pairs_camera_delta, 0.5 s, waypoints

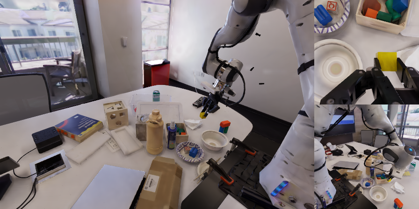R 293 56 946, -42 84 34, -29 -48 83, 29. Camera 655, 2 -88 -47

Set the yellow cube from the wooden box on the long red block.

position x=+117 y=+0 z=+20 rotation rx=-1.7 ry=-1.8 rz=-0.3 grip=-29
